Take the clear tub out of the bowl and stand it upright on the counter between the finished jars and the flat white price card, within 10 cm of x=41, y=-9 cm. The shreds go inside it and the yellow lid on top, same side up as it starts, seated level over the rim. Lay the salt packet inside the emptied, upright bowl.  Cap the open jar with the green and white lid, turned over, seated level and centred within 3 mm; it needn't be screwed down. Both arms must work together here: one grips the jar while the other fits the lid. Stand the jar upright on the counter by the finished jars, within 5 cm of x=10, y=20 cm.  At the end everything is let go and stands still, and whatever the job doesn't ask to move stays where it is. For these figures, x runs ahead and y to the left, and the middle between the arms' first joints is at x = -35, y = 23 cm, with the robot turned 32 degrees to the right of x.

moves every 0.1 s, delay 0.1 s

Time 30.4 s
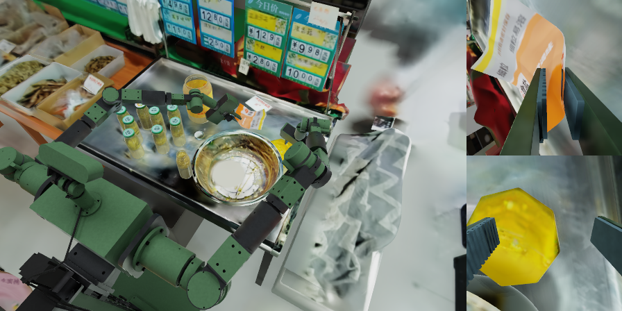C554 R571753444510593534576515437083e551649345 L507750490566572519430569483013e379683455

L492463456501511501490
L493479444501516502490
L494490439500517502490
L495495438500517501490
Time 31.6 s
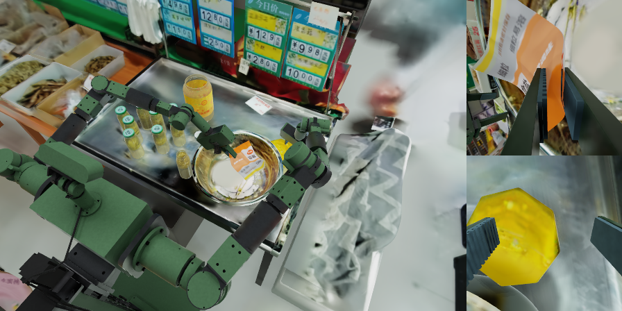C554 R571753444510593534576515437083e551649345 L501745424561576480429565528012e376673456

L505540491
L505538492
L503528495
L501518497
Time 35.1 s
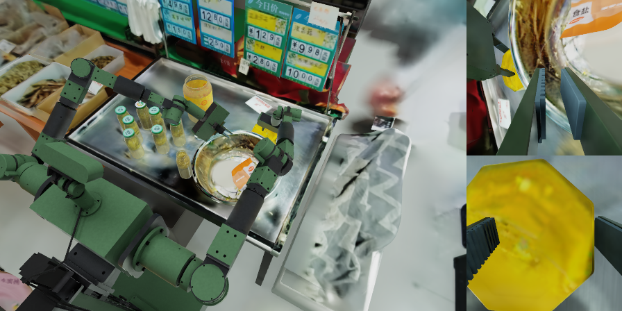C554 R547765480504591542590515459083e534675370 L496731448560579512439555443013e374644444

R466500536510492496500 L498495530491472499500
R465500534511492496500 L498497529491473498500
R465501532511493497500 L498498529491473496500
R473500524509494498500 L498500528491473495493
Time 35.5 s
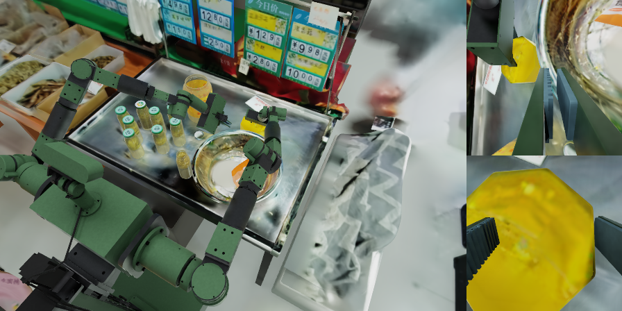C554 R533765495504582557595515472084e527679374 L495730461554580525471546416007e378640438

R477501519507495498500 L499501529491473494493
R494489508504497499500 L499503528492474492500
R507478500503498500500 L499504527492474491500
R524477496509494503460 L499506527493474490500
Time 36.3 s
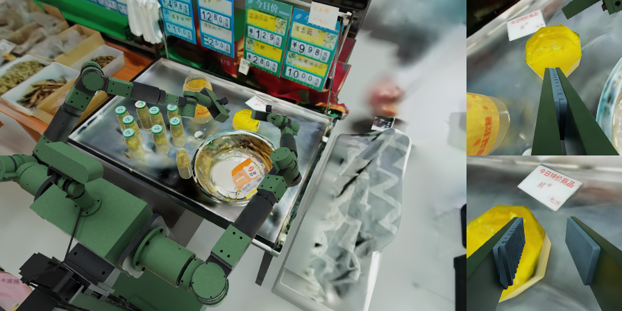C554 R539754499487563577598522498031e544684364 L493734486547575547554518418000e390641426

R506501498501500502494 L499511526495475486500
L499511526495476487500e517519493
L499512526495476488500e513523501
L499510521496480490500
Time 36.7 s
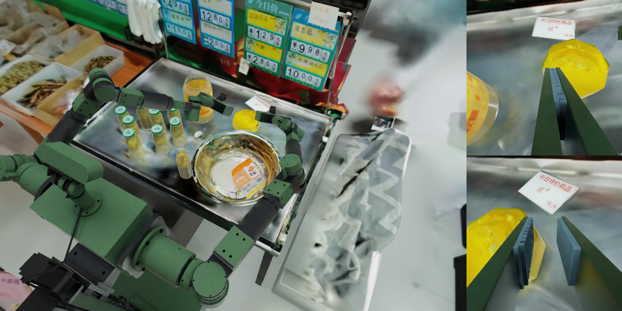C554 R541754498485560578597524500021e548688361 L493738497542570558583497444000e398647421

L500509514497485492500
L499505507498493496500
L500502501e498503506
Le497501506
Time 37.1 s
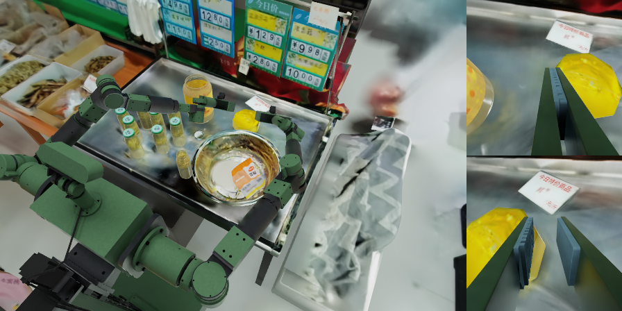C554 R541754498485560578597524500021e548688361 L493741502538569562590488459000e401653420

hold
hold
hold
L501515503
L503530507500501499500
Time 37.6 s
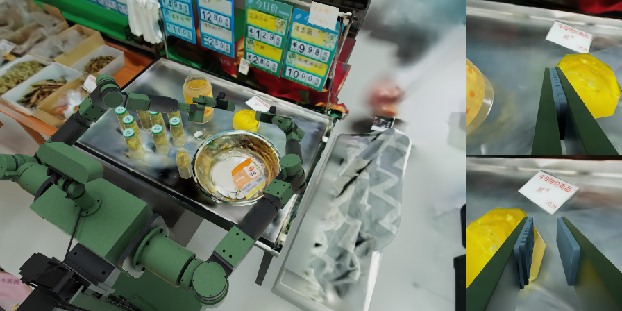C554 R541754498485560578597524500021e548688361 L493742503538569562590487459000e401655422

R498508493498497504479 L504542508499502499500
R497517487495494508479 L503547508499502499500e503534516
R498531492496497506495 L504547508499502499500e502537517
R497540500 L504544509500502499500
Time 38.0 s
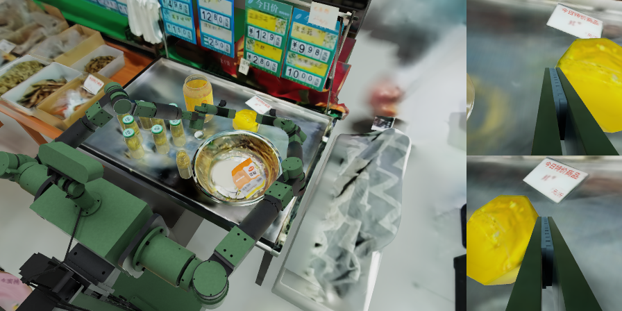C554 R541759495477562575595530504000e548693361 L495759506540568561589485457000e403666426

R491531503e491527505 L509530506
R485517505e491518505 L514519503e496533516
R485506505 L514509499e494525514
R487502504 L511503497
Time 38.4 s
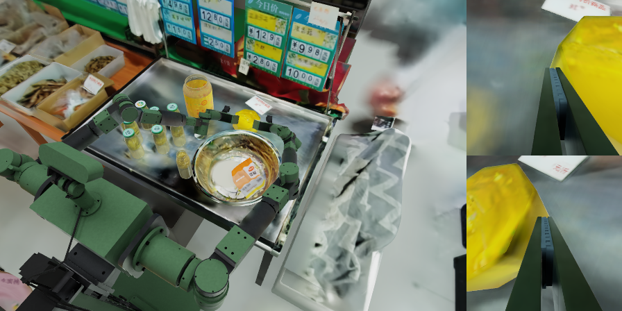C554 R536769497476562575595532504000e545702362 L499769508542568560588485456000e404680430

R494500502 L505503498
R497500500 L503501499
R498500500 L502500498
R498500500 L502500499
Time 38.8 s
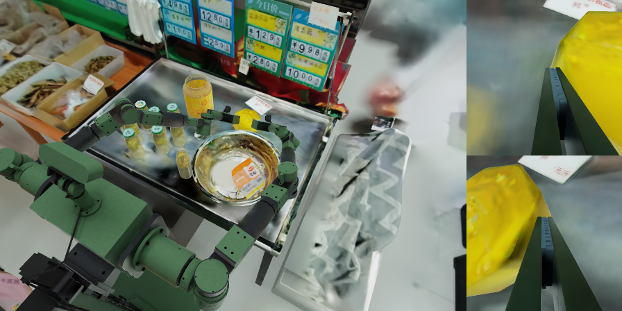C554 R536769498478562575595530503000e545701363 L500770509540568561589486457000e403684432

R497500500 L502499499
R497500500 L502500499
R498500500 L502500499
R497500500 L502499499
R496486500 L501485499
R496472501 L501472499
R496457501 L501456500
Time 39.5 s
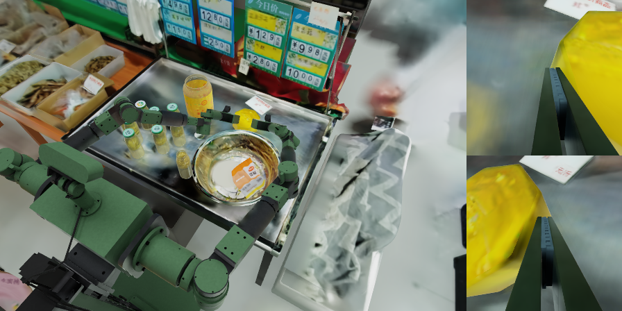C554 R535767497478563575595530503000e545699363 L499767509540569561589486457000e402681432

R495450501 L499449500e485465510
R495445502 L499444501e482466511
R495445501 L499444502
R495445501 L500444501
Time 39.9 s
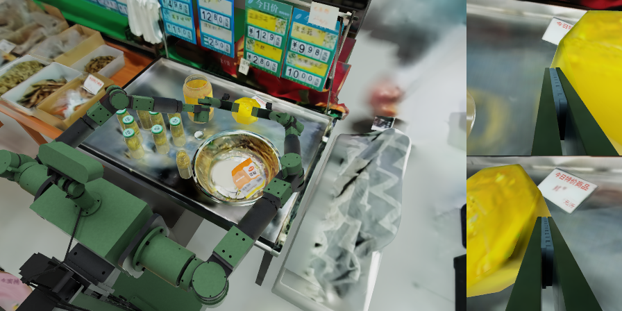C554 R534746498478562575595531503000e547685362 L498746509540569561589486457000e397668435

R495445501 L500444500
R494445501 L499445500
R494445502 L499444501
R486447504 L491446503499501499500
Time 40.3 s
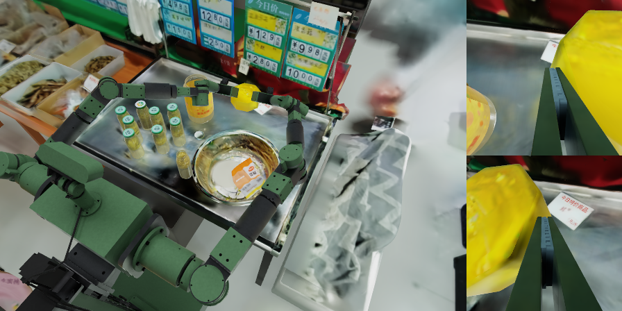C554 R533723498478563575595531503000e545672361 L497724510540569561589486457000e392657436

R479450505 L484449505499502499500
R465462508500501500500 L471461511500502498500
R454473511500502500500 L460472514500503498500
R447486513500502500500 L453484517500503499500
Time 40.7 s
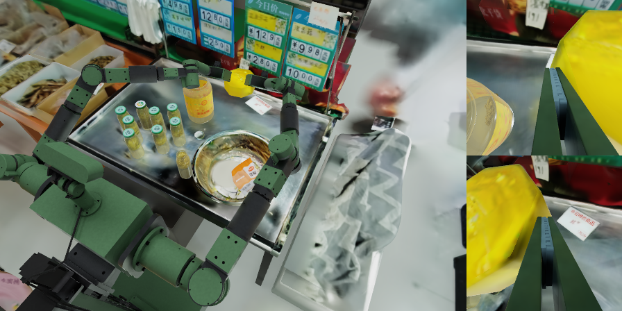C554 R523706501479563575595531501000e537661363 L488706513542569559588485454000e380645439

R445495514500503500500 L452492518500503499500
R444500513500503500500 L451498518500504499500
R444502513500502500500 L450499518500504499500
R445501513500502500500 L451498518500503499500
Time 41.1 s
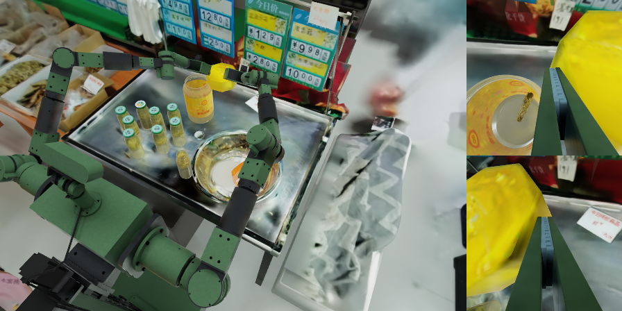C554 R502704507482563576595531496000e524656369 L467704521545569557585485450000e360634446

R444502513500503500500 L451498517500503499500
R447502512501503500500 L454500516500503499500
R451503512501502500500 L458501515500503499500
R463509509 L470507511
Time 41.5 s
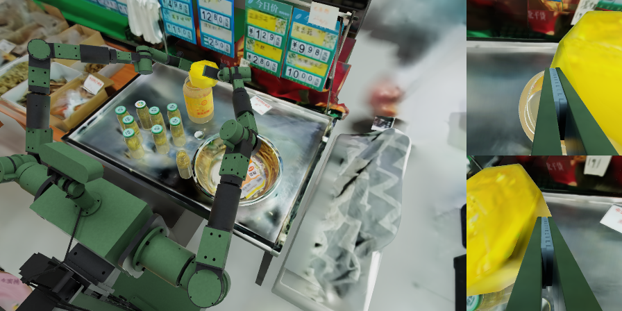C554 R481704513486562577595531492000e508656375 L446705528548569555583485446000e341631452

R475515505500501500500 L480512507500502499500
R486521503 L491519502e490507507
R493524501 L498523501
R498520500 L502519499
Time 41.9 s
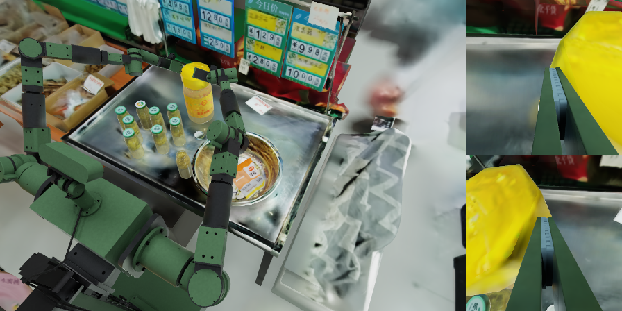C554 R472711515488562577595530491000e501659378 L438711531549569554582485445000e333633455

R498516500 L502515499
R498512500 L502512499
R498511500 L503510498
R498506500 L503505498
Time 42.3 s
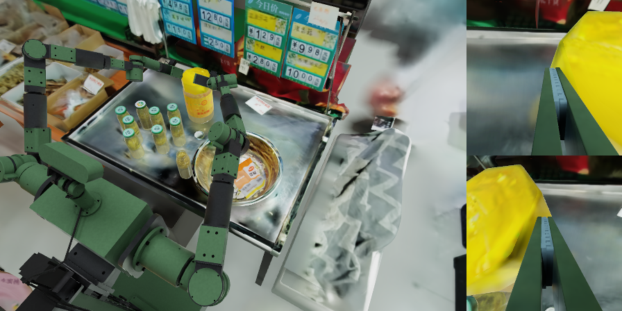C554 R472717515488562577595530491000e501662378 L438718531549569554582485445000e335634455

R499502500 L503500498
L502499499
R498501500 L502500499
R498500500 L503499498
R498500499 L502499499
R498501499 L502499499
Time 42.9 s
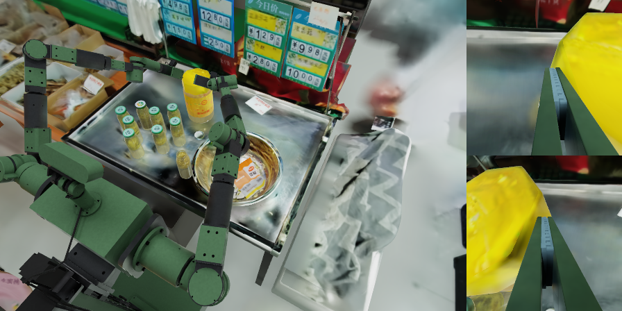C554 R472718515488562578595530491000e502662379 L438719531549568554582485445000e336634455

R498500500 L502499498
R498500500 L502500498
R508500494 L492498502
R517499489 L481496506
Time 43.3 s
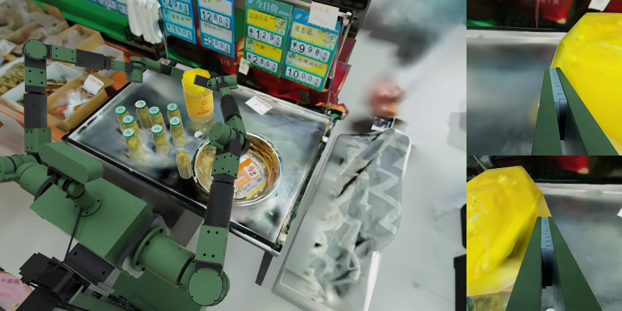C554 R472718515487562577595531491000e503661378 L438719531549568554582485444000e334634455

R520491481 L474486498
R519482475 L472475489
R521483464498499510514 L498463479497495496526
R523486454496498520510 L524454474494491494526
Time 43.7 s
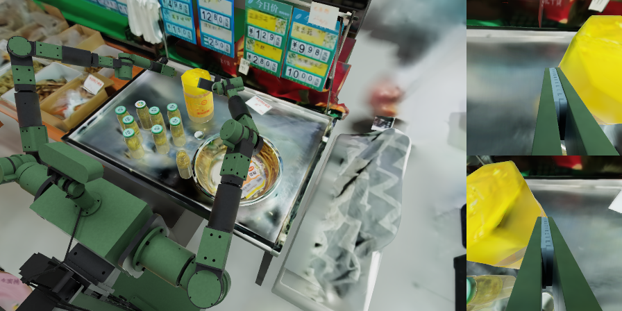C554 R477715505484562576594534492003e514654371 L430712528550569553582483445005e327630453

R525493455496498525512 L541458468492492496540
R520499460496497527508 L545468466489492497536
R520503461495497529514 L539498459483495506525
R519503461494497529511 L531524454478498515507
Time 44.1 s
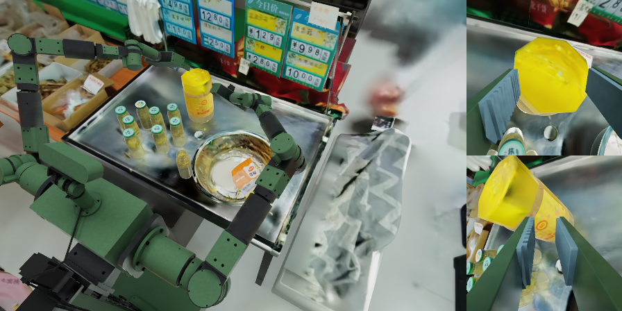C554 R485713486458556571576565493023e543659357 L445697514546574548587472459061e337626447

R520504461494497528514 L521544455476501519500
R519504461494496529511 L514551458477504521500
R519504462494496528514e535567466 L509554463479504520500
R519505461494497528511e528570465 L508558463479504520500
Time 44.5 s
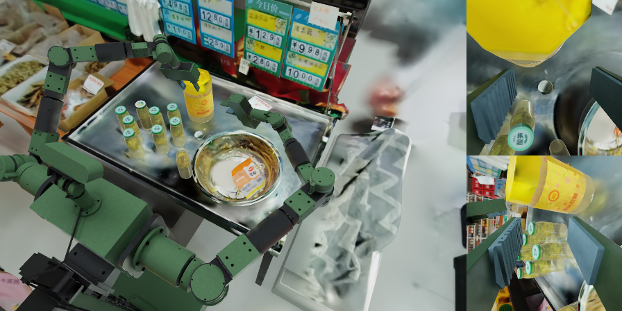C554 R491713469433538564543590491044e563681343 L452714496522596519592486464065e360639449

R519506462495497527514 L506562469482504517500
R518505462495497527511 L506565473485503514500
R515504470495497522509 L503566484491501509500
R511504477496498517506e502540480 L501567492496501504500
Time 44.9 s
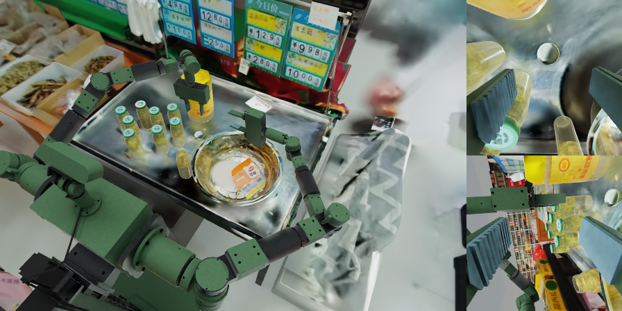C554 R498715454420513558506599485064e571705330 L455739484500600495592498461065e382662448

R505503489498499508500e498531489 L500552498
R502503497 L499540500
L499521500
L499506501
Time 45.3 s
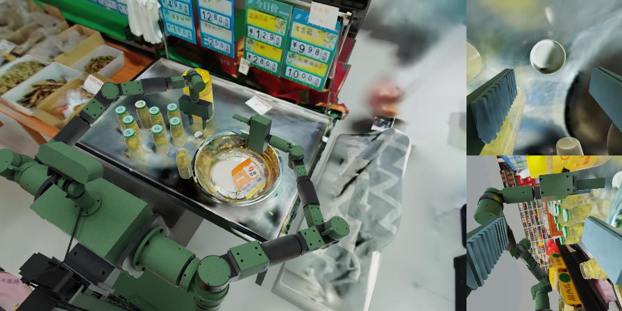C554 R500716449417506556495598483067e571715326 L455759483498600493592499460065e385673449

hold
hold
L500517502
L501534503
L500538501
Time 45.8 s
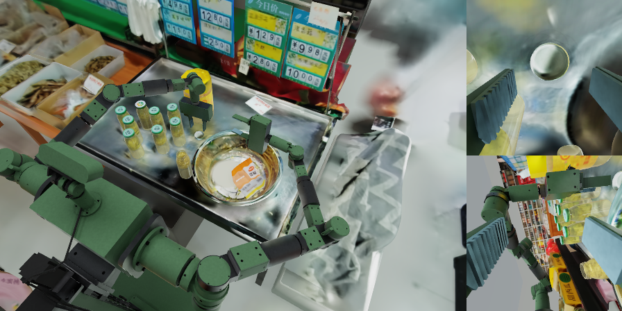C554 R500716449417506556495598483067e571715326 L455764484498600493592499461065e385676450

L499533500
L499523500
L500514500
L500507500500500500472
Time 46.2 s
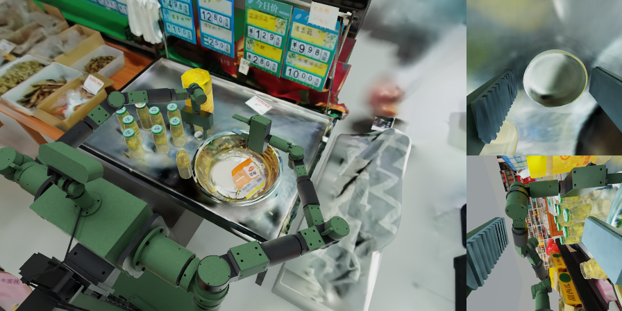C554 R500716449417506556495598483067e571715326 L455777483498600492592499461065e387684450

L499502500500500500472
L499500501500500501487
L500500501500500501489
L500500500500500500489
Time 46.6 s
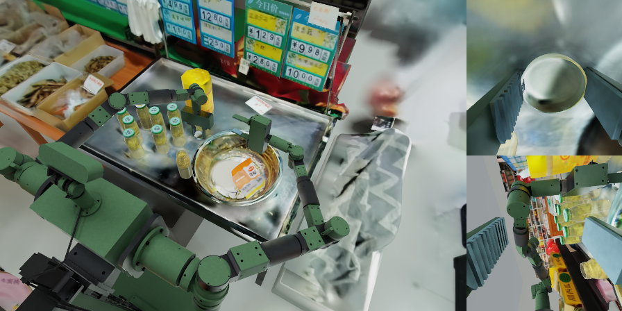C554 R500716449417506556495598483067e571715326 L455777484497600493592500461050e387685450

L500500500500499500489
hold
hold
hold
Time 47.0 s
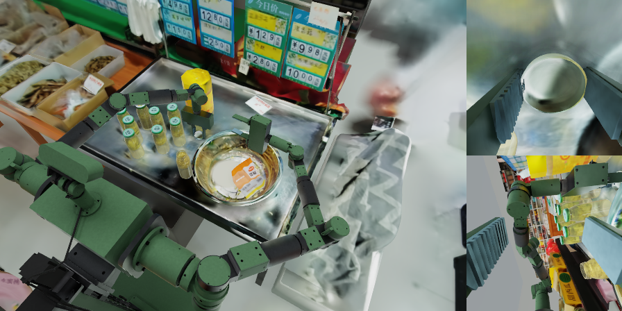C554 R500716449417506556495598483067e571715326 L455777484497600493592500461050e387685449

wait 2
L500484500
L500468500
L501450501501501499490
Re495517500 L500441500
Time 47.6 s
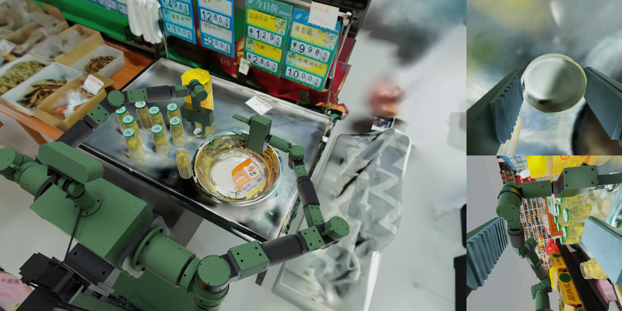C554 R500716449417506556495598483067e571715326 L455769484497600493592500461050e387680449

Re494521500 L502443497506510500490
R500502500 L503450494512519500490
L504462492515522500490
L504472493516523499490
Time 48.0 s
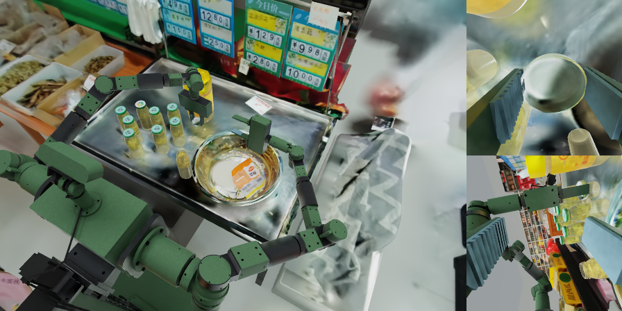C554 R500716449417506556495598483067e570719326 L456747481497600505583505444050e383662447

Re494518500 L505479491516524499490
Re494518500 L505482491516524499490
L506483490517523496490
L506482490517521492490
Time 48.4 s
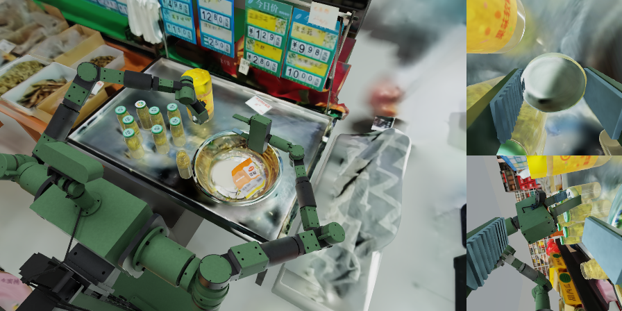C554 R500715449418506556495598483067e568722326 L458740477505596528559520422050e376645443

L506481490516517487490
L506481490515513483490
Re496510500 L505482490513509480490e483458470
Re496510500 L505483490511506479490e489467472
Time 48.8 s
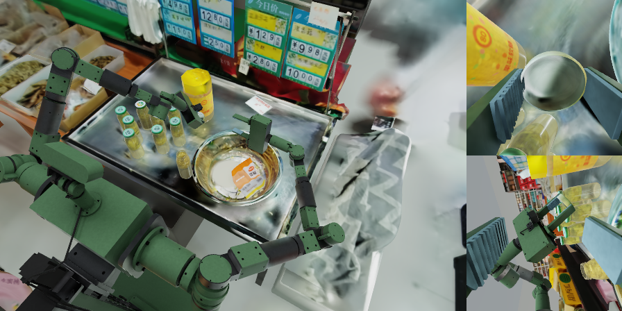C554 R500715449418506556495598483067e568723326 L461733473533583545547527416050e366630438

L503485493509504480490
L502492495505503487490
L503492495504501485490
L505489493504499478490
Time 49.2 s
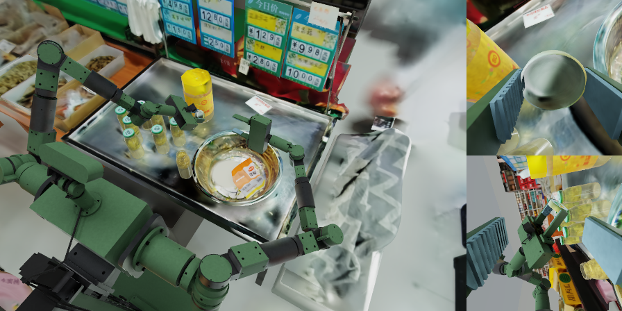C554 R500715449418506556495598483067e567725326 L463727470555565552551524417050e359626439

L504490493504499476490
R488500504502500498500 L503490493503499475490
R475500509503500496500 L502490493503498475490
R464499512504499495500 L502491494503498476490
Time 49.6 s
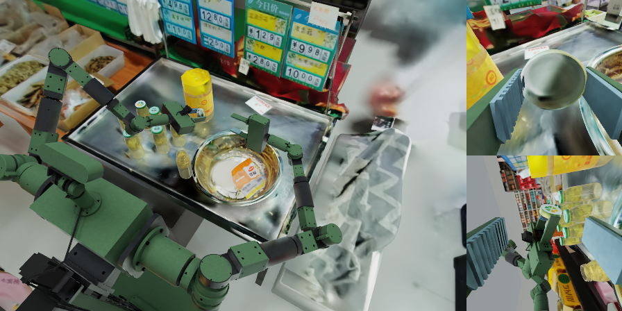C554 R497716450418507556497599484067e566725328 L464721468573538557559508420050e351645458

R457498515505499494500 L503491493503498476490
R463499513504499495500 L502493495502498480490
R472499509504499496500 L502496494502499485490
R486499505502500498500 L501498497501499492490
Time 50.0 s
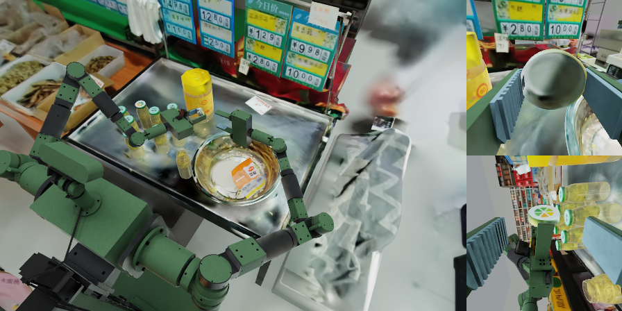C554 R481715456418509556505599490067e562725336 L465717465579511560561492421050e352664466

R496499502
R500500500
hold
hold
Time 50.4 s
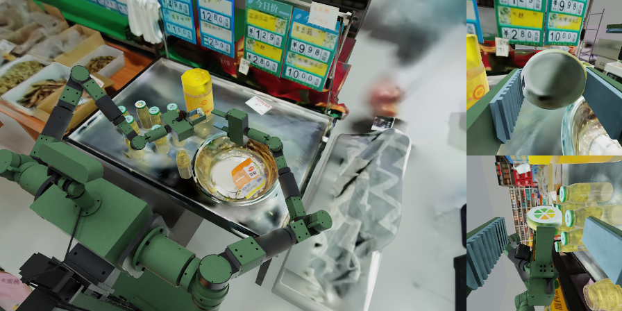C554 R479715457418510556506599492067e561725338 L465717465579508560561489421050e353668467

R488501510
R476503520
R470503521
R471503519
R479502513
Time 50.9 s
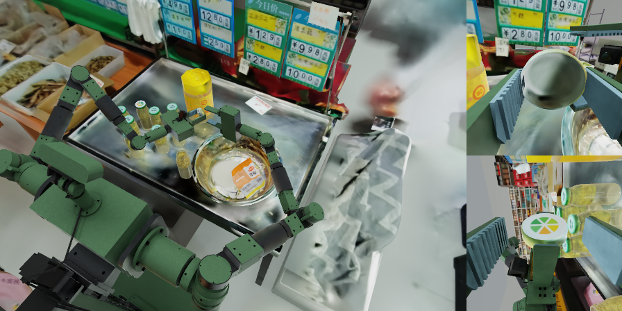C554 R470716464418510556506599492067e556725345 L465717465579508560561489421050e353668467

R486501509
R493501505500500500468
R498501501500500500468
R500500500500500500483
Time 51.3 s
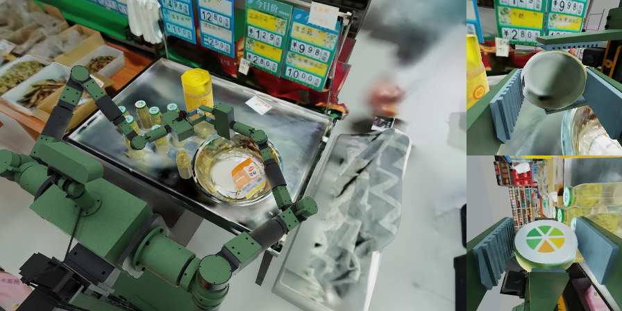C554 R465717467418510556506599492051e552725349 L465717465579508561561489422050e353668467

R500500500500500500486
R500500500500500500486
R500500500500500500486
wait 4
L500500500500500500523
L500500500500500500523
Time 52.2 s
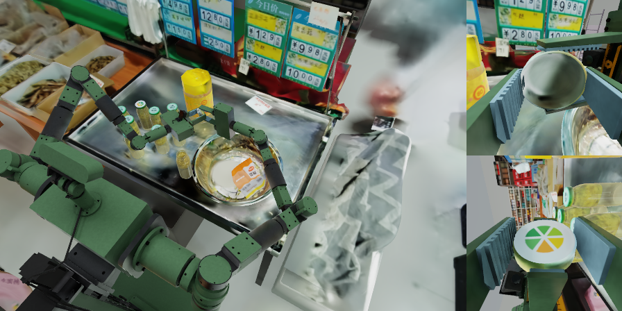C554 R465717467418510556506599492050e552725349 L465717465579508561561489422055e353668467

L500500500500500500511
hold
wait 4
L486499488500501500500
L472498477501502500500
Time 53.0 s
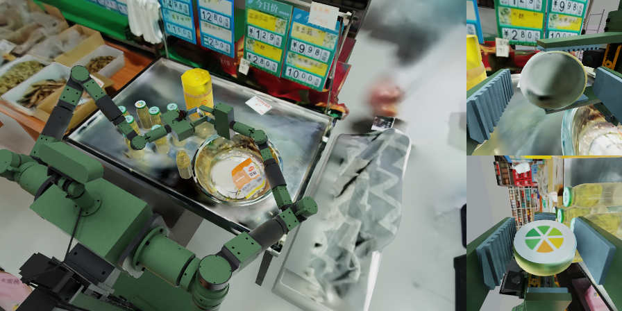C554 R465717467418510556506599492050e552725349 L464717464579508560561489421072e353669467

L468503461503511495504
L468507447504520490500
R498498497507497497490 L468513443505521491508
R495496494514494495490 L470515443506519492506
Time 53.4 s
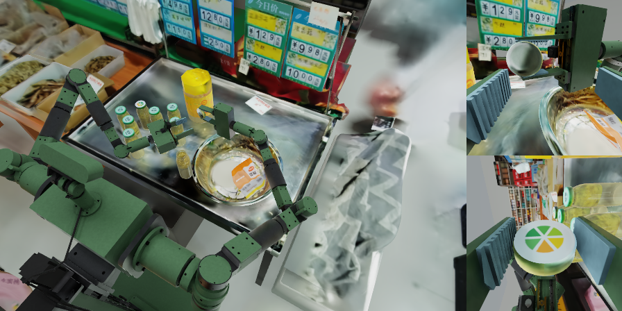C554 R465717467417509555508600494050e551726349 L452718445590497543543489410078e347677470

R492495491519491493490 L473520450505505500500
R490494488523489491490 L475524458504491507500
R489493488525489491490 L482522466502488509500
R489493488525489491490 L487518476501488509500
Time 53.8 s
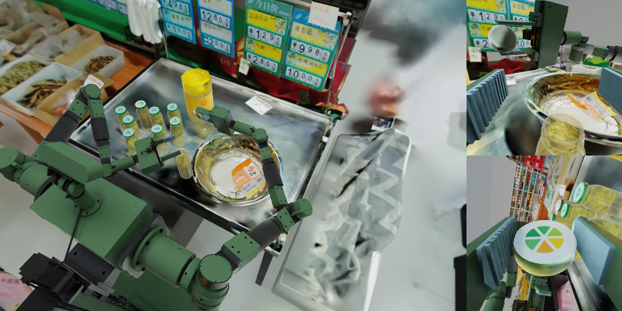C554 R461714463411504546519595527050e547730351 L440726426591495541541497409081e354694469

R490495488525488491490 L494510487500493505500
R491495489525488491490 L499504494e501518497
R492497490524488490490 Le491513502
R493499490524487489490e490484516
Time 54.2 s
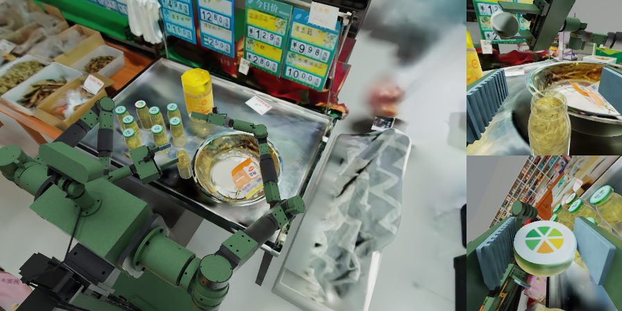C554 R457713458405503531523574563050e541730356 L438729421587501549549501413081e364705464

R494500491524487489490
R494501491523487489490
R495504491523486489490 Le492510502
R495505492523486488490 Le490512502
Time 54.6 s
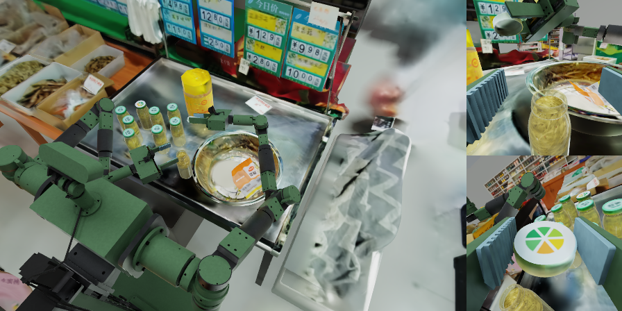C554 R455714454402512514518542589050e537723363 L438729421587501549549500413081e363707465

R496505492522487488490
R497505493522487488490
R497505495517489491490
R497503496513491493490 Le491511501
